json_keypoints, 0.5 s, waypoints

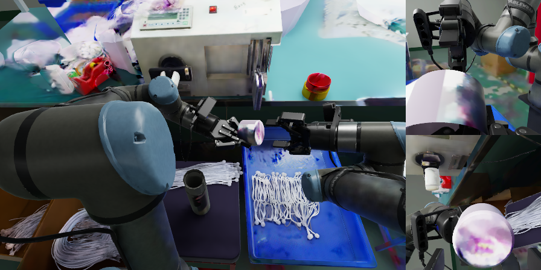R 422 -122 154, 34 86 -37, -14 -34 -93, 87. L 410 -59 123, -40 -90 -15, -91 41 -1, 8. Camera 1 0 700, 60 11 -79, 7 -99 -9
{"right": {"points": [381.0, -225.9, 198.6, 430.0, -104.0, 203.6, 414.5, -140.9, 104.1]}, "left": {"points": [458.3, 49.6, 140.7, 397.2, -53.1, 122.5, 423.1, -64.6, 122.9]}}

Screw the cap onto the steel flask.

{"right": {"points": [402.1, -174.1, 176.3, 451.1, -52.3, 181.2, 435.4, -89.2, 81.8]}, "left": {"points": [458.3, 49.6, 140.6, 401.0, -54.8, 122.5, 419.3, -62.9, 122.8]}}
